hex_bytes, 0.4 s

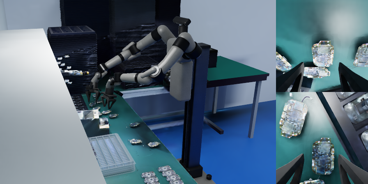R -331 786 1965, -8 91 -42, -98 0 19, 53. L -212 776 1838, -17 98 -12, 64 2 -76, 53. Camera 829, 0 34 94, 100 0 0

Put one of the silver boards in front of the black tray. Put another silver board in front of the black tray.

93666176186781276F149791AB67477DE8886DA125
